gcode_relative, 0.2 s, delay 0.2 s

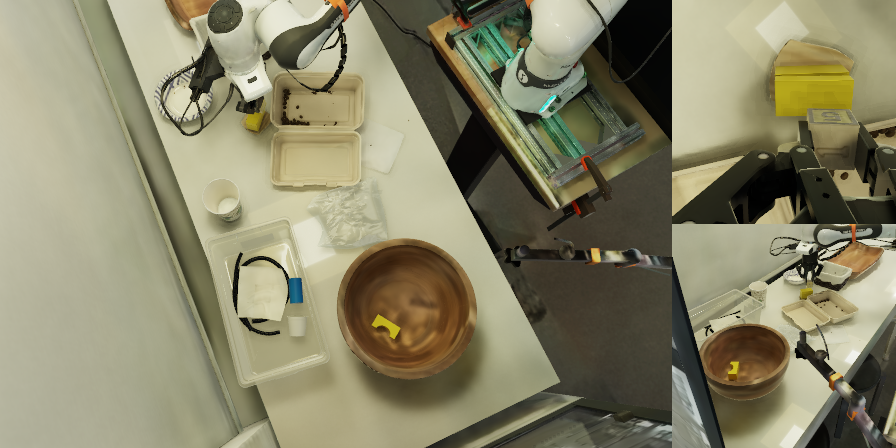R 637 -272 101, -3 2 -100, -73 -69 1, 30. Camera 768 360 1296, -12 -22 -97, -87 48 0

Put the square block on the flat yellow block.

G91 G1 X0.1 Y-0.2 Z-3.8 A-0.1 B-0.1 C0.0 S0.0
